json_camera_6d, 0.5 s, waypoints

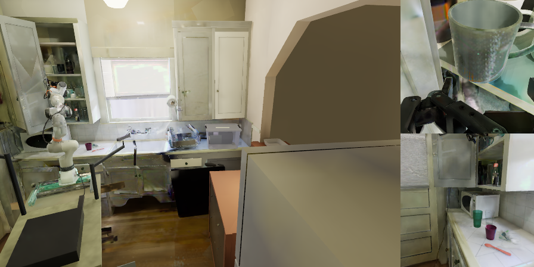R -1677 -457 2562, -60 19 78, 75 -21 63, 90. Camera 1061, 0 -95 -31
{"arm": {"position": [-1.677, -0.457, 2.562], "rotation": [-0.279, -0.960, 0.018, 0.748, -0.205, 0.631], "gripper": 0.090}}

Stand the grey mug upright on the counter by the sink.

{"arm": {"position": [-1.733, -0.439, 2.628], "rotation": [-0.272, -0.962, 0.002, 0.735, -0.206, 0.646], "gripper": 0.090}}
